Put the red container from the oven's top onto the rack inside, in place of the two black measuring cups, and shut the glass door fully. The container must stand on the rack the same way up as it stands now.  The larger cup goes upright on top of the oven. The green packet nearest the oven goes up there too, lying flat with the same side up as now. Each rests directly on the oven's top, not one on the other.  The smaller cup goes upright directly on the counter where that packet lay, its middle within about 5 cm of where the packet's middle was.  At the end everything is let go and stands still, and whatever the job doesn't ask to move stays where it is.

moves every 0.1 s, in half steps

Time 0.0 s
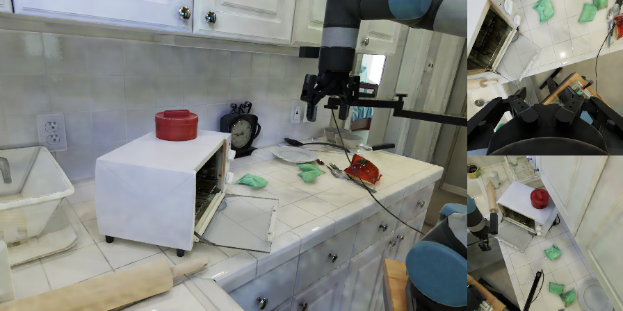C519 R559539431502600501591498542085

R491520524505496504500
R480540546508490509500
R465572587514484513500
R451600619522476515500
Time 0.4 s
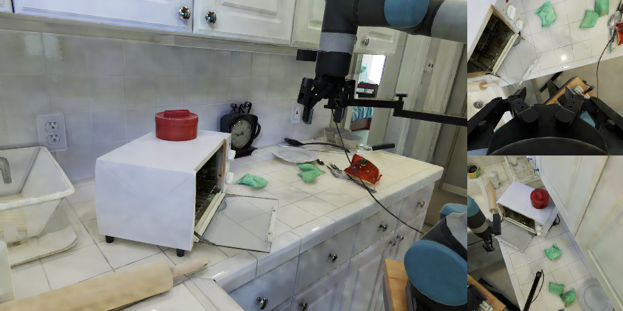C519 R556543436498600504589500545085

R442622643526472517500
R436634657530470520500
R436642664531468521500
R435646667531468521500
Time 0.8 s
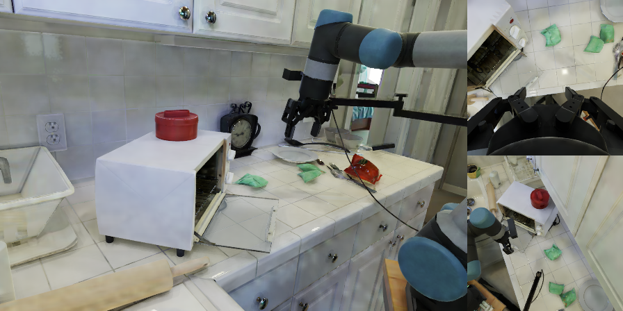C519 R548558454489598515583501556085

R435646667531468521500
R434648668531468521500
R434648668530468524500
R435648667528468525500
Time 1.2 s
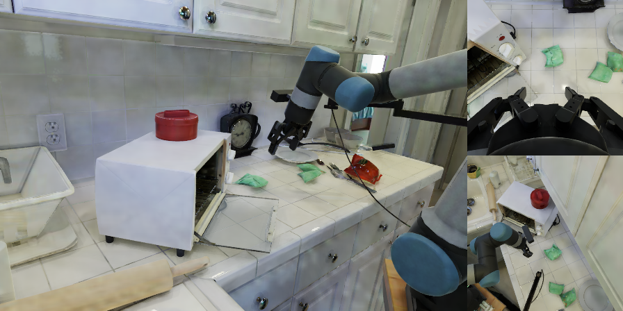C519 R540575475477594526575500566085

R435648667527466526500
R434646665528466528500
R441634650524470525500
R447620632520474523500
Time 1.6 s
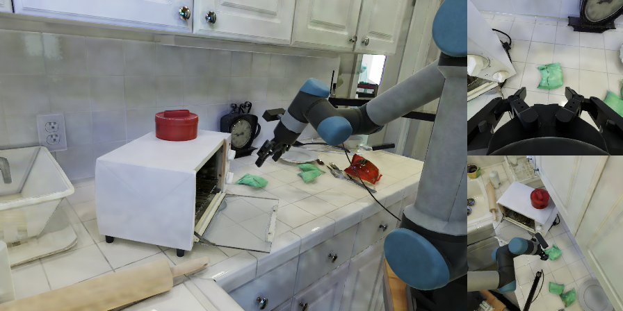C519 R531591495462587532565500576085

R465588592515482517500
R480560558509488511500
R490536531504492507500
R496520514
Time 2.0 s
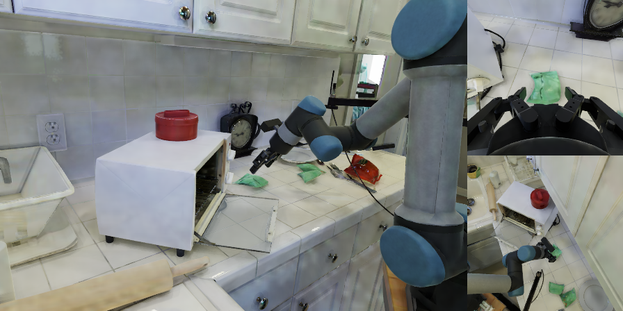C519 R528599504455583534560500580085

R499510505
R499506503
R500504500
hold
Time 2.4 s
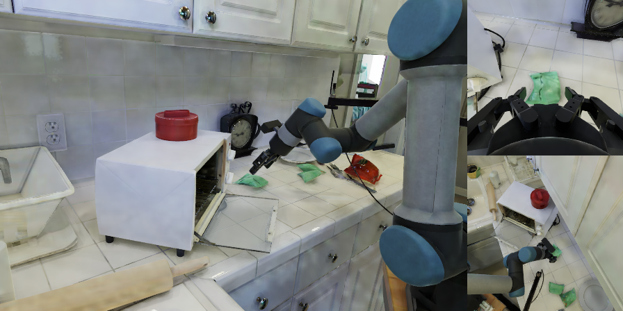C519 R528600504454583533559500581085

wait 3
R484516512
R466534525499502498500
R464546526
R466556522
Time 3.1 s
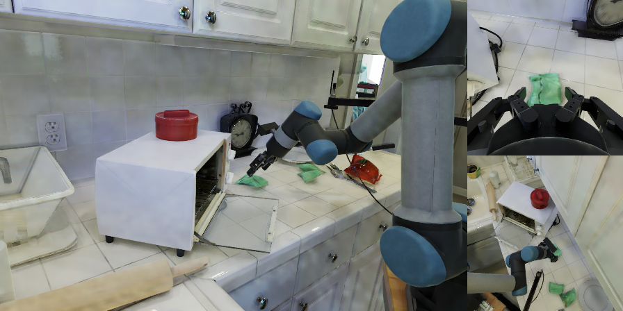C519 R525603506455583533560501580085

R476558514
R484560509
R490546503
R494532501
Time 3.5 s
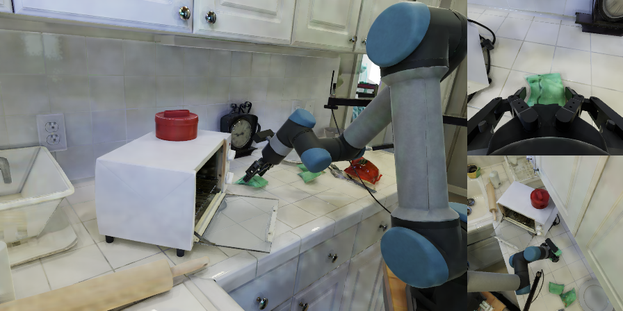C519 R523610508455583533560501580085

R497518499
R499510498
R499506498
R499504498
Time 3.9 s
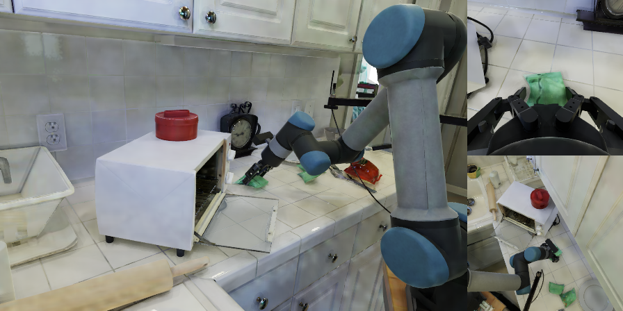C519 R523612508455583533560500580085

hold
hold
hold
R500498500500500500460
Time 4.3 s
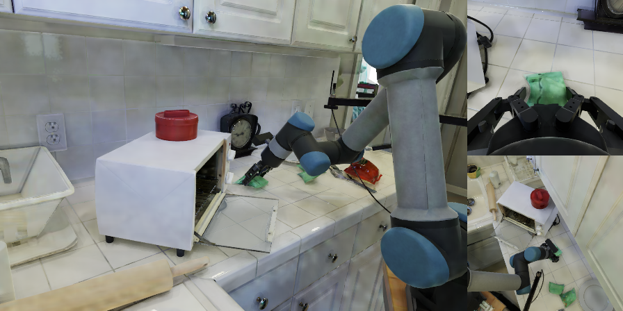C519 R523612508455583533560500580085

R500498500500500500460
R500498500500500500460
hold
R500498500500500500460
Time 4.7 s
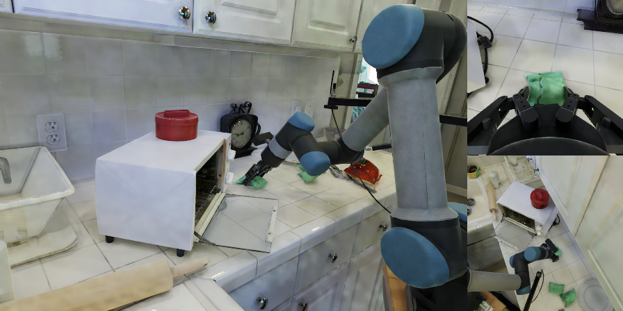C519 R523612508455583533560500580072

R500498500500500500460
R500498500500500500460
R502472499
R501446497
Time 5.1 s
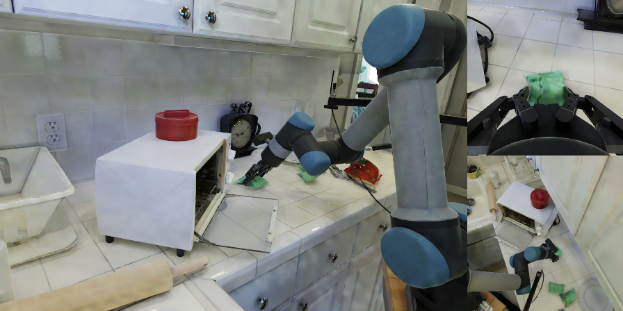C519 R523612508455583533560501580072

R505410481501504502490
R510382466503506501490
R519354441503510501490
R526334418503514501490
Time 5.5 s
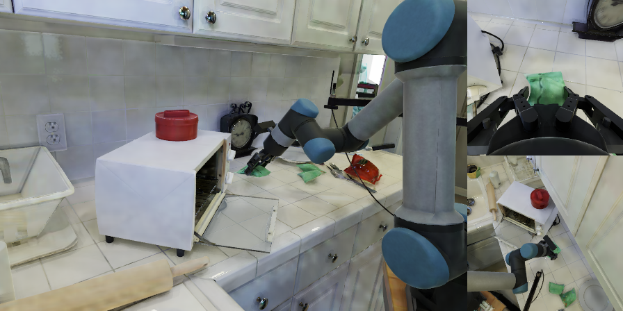C519 R524599504456583534562500579072

R524326398500516500490
R520324384500518500490
R505332370500520500490
R492340359501520502490
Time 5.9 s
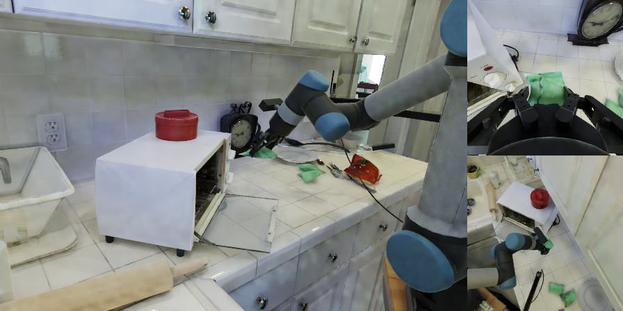C519 R526578491459583537567500574072

R469354347501522502490
R448364338503522501490
R421384336503524501490
R399398334503524501490
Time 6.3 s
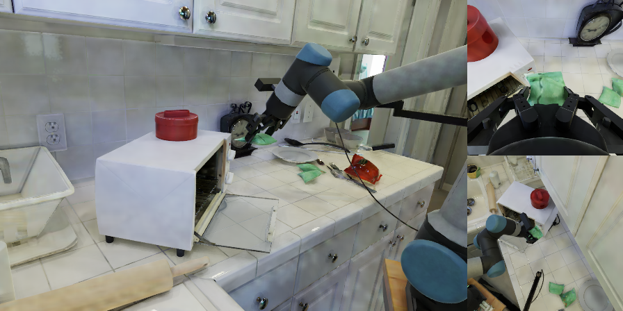C519 R522564474462583540573500568072

R377420345501524502490
R362436354501524502490
R343456365501524502490
R329472373501526502490
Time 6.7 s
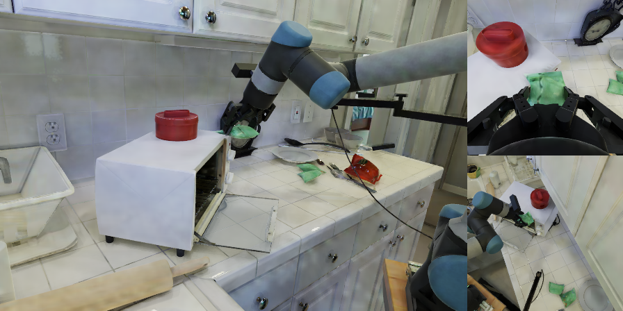C519 R505555454467583544580500560072

R319484379501526502490
R311492381501526502490
R335502399500522500490
R361512416500518500490
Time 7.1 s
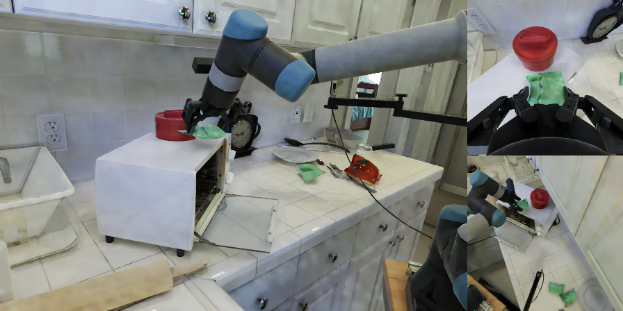C519 R484553440472583548586500551072

R401524442500512500490
R433534460500508500490
R459542477
R477548488
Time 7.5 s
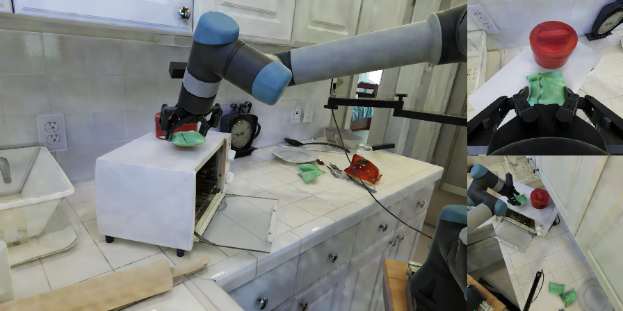C519 R474557435474583549588500547072

R485538495
R492528498
R495518499501500502514
R497512499500500500512
